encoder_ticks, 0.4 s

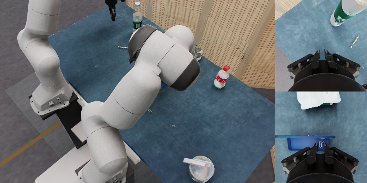R joints -16 33 38 -128 -46 151 10, 490 -20 30, 7 0 -100, 5 -100 0, 18. L joints 0 27 27 -115 -18 138 16, 543 509 101, -1 0 -100, -40 -92 1, 18. Camera -108 -572 1064, 35 45 -82, 78 -62 0
1864,2418,2479,588,1527,3771,2164,18,2046,2359,2354,740,1843,3617,2232,18

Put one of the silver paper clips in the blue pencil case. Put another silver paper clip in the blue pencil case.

1853,2343,2579,563,1618,3709,2154,18,2046,2359,2354,740,1843,3616,2232,18
